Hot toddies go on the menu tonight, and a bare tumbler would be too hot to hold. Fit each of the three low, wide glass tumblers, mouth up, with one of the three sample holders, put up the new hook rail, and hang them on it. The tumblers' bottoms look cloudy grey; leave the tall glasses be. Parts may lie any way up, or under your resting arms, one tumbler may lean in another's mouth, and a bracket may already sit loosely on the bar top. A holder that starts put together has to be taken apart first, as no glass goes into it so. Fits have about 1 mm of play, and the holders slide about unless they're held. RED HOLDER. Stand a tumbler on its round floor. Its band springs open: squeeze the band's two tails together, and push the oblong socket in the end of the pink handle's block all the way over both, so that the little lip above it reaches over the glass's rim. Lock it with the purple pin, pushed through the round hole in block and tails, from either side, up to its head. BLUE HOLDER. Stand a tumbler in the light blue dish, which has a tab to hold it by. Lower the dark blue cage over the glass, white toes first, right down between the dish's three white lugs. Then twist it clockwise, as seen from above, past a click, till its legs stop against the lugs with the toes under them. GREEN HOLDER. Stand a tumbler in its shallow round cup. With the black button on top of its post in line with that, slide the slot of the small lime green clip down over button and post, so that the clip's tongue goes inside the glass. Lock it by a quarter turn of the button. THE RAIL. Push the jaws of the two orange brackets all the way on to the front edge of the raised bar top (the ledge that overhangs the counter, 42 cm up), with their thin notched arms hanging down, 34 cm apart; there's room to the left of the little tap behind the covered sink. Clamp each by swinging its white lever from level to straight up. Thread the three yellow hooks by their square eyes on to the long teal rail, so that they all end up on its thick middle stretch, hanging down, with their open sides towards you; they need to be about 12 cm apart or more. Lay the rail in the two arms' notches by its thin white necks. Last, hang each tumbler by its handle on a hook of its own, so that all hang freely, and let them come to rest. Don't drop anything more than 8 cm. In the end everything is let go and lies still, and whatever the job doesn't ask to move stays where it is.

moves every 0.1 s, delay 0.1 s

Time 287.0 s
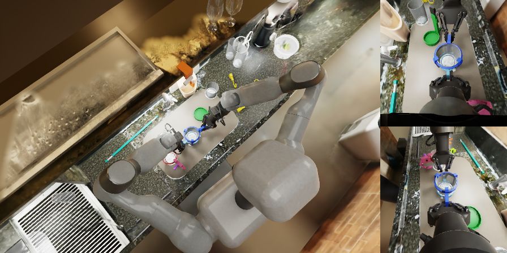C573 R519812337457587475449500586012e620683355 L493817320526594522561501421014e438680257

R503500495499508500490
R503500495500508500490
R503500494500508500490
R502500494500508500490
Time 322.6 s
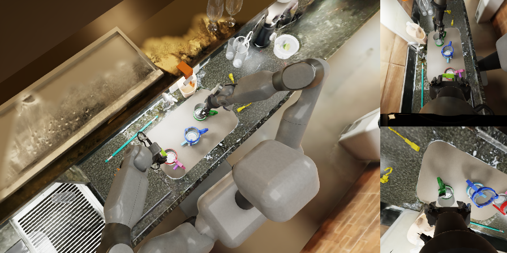C573 R518796367470594515459502409089e597652340 L472762298520594528562510422048e452644204

L537500511503508499490
L524500507502506500490
L523501507502505500490e496503510
L530501511503506499490e494504514
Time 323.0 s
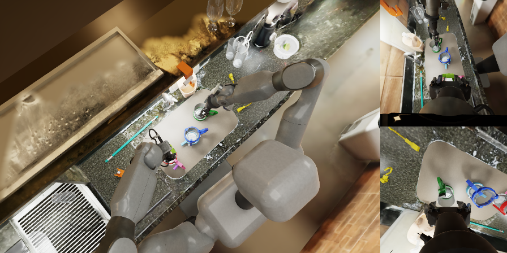C573 R518796367470594515459502409089e597652340 L483762302523593530555513418048e452643209

L537501512503508499490
L524501508502506500490
L518504514503508499490
L518507523505511499490
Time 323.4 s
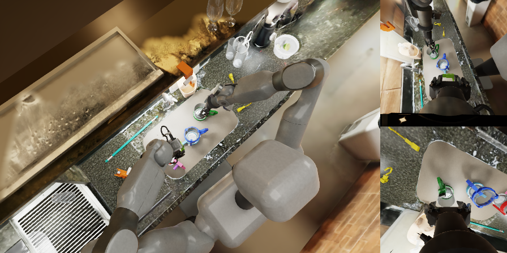C573 R518796367470594515459502409089e597652340 L494763307527591531546515413048e451645215

L516507524505510499490e489512525
L504507521505508499490e486514517
L494507519504506499490
L491506516503504499490
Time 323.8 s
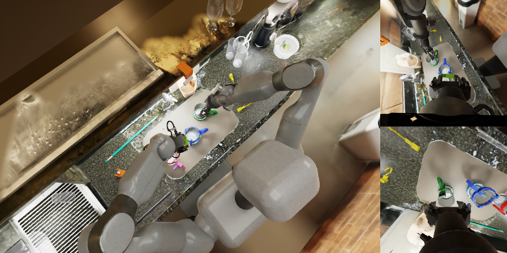C573 R518796367470594515459502409089e597652340 L497766315532589533535521409048e447648223

L492505512502504500490
L494505509501503500490
L495504508501502500490e493508505
L496503507501502500490e493508504
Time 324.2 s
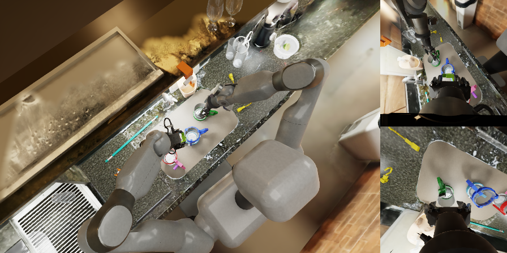C573 R518796367470594515459502409089e597652340 L495769319534588533530523407048e445651226

L497502506501502499490
L497501506
L497501506501501500490
L497502505
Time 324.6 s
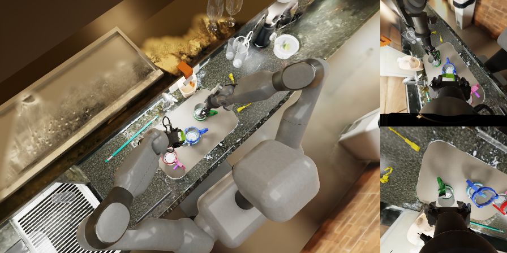C573 R518796367470594515459502409089e597652340 L494769321535588533528524407048e444653227

L497502504501502500490
L498501504
L499500502
hold
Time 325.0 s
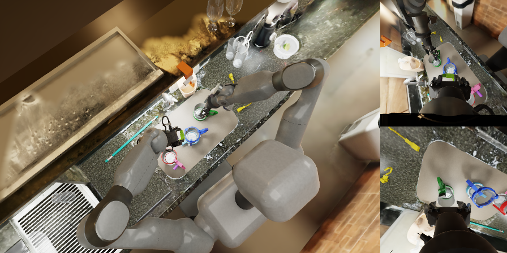C573 R518796367470594515459502409089e598652340 L493770321536587533527525407048e443653228

hold
R497497495496500502467
R495493490493500504467
R494490493492501504476
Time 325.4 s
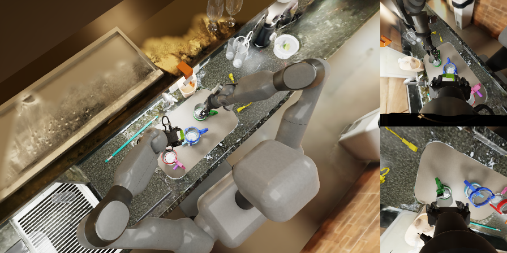C573 R517795364467594510459495409062e600652341 L493770321536587533527525407048e443653228

R495491494492501504494
R494491494492501504500
R495491492492501504500
R493490493492502504500
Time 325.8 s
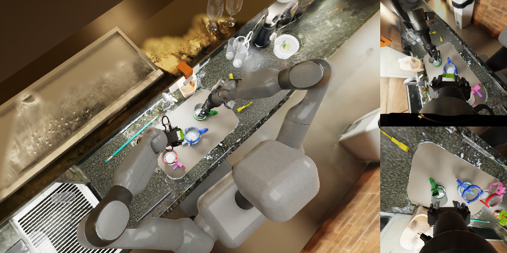C573 R516791359462593498460482410056e604653341 L493770322536587533527525407048e443653228

R494491493492502504500
R494491493492501504500
R494491492492501504500
R493491493492501504500
